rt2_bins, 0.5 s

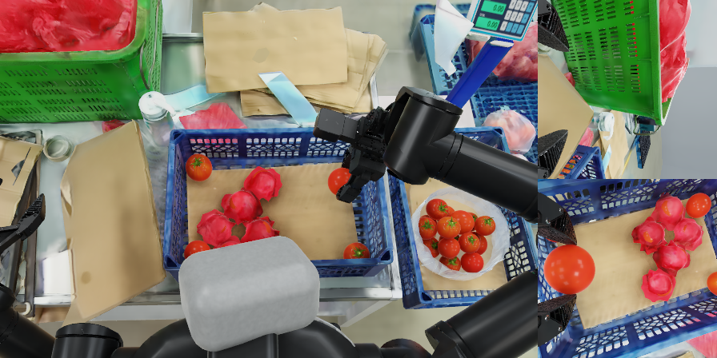R 394 -196 455, 2 23 -97, 97 -25 -3, 62. L 377 455 509, 90 -34 -26, -35 -94 1, 92. Camera 12 -26 1397, 38 -1 -92, -2 -100 1

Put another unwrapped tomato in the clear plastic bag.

0 122 71 122 120 128 131 93 128 128 128 128 128 128 0
